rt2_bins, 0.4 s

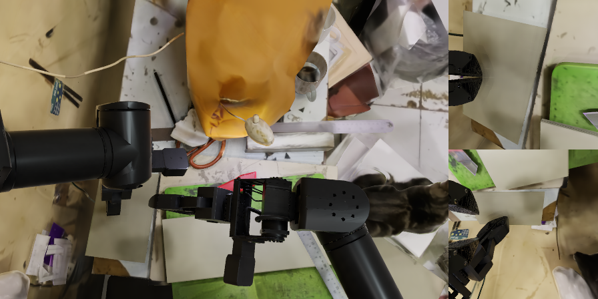R 333 71 119, 3 82 -57, 2 57 82, 35. L 328 190 14, -35 23 -91, -92 -25 30, 0. Camera 245 -57 1001, 23 1 -97, 6 -100 0

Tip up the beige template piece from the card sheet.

0 128 128 128 128 128 128 159 128 132 130 128 128 128 255
